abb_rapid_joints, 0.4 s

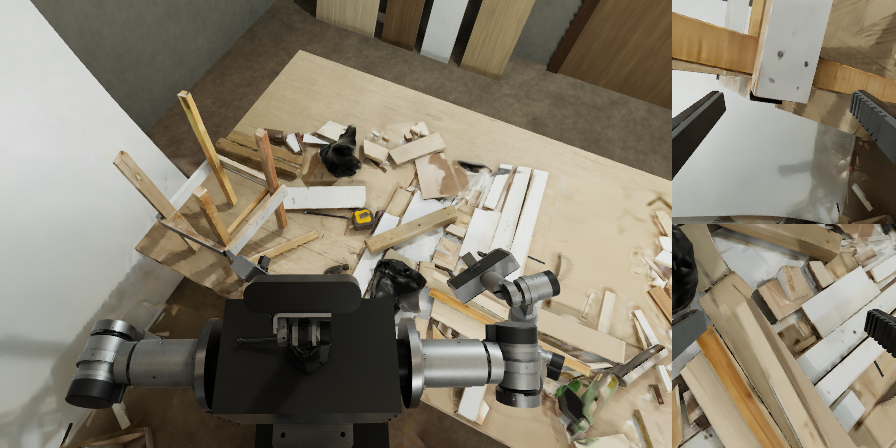R joints 114 -58 -72 -140 43 129 -18, 318 -410 271, 58 -2 -81, 45 -82 35, 92. L joints -80 -114 165 -95 89 120 -3, 341 226 249, 64 61 -47, -11 -53 -84, 73. Camera -144 -38 1314, 49 -1 -87, -1 -100 1
T_ROB_R: MoveAbsJ [114.2,-58.4,-72.2,-140.2,43.1,128.9,-18.1], vmax, fine, tool0;
T_ROB_R: g_MoveTo 92.0;
T_ROB_L: MoveAbsJ [-80.0,-114.1,165.3,-95.4,88.6,120.1,-2.9], vmax, fine, tool0;
T_ROB_L: g_MoveTo 72.8;

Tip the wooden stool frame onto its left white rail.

T_ROB_L: MoveAbsJ [-82.0,-113.7,161.7,-68.2,97.3,112.5,-9.8], vmax, fine, tool0;
T_ROB_L: g_MoveTo 72.5;
